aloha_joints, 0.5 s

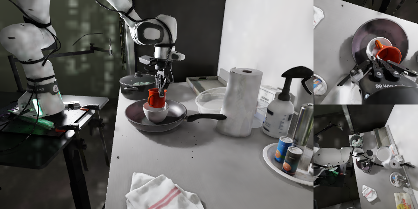R joints 4 20 10 -124 -14 138 -9, 526 115 151, -7 -11 -99, -56 83 -6, 7. Camera 671 -777 503, -17 90 -41, 98 18 -1
[0.066, 0.347, 0.174, -2.169, -0.251, 2.402, -0.149, 0.08]

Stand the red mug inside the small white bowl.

[0.085, 0.414, 0.147, -2.163, -0.292, 2.461, -0.115, 0.00]
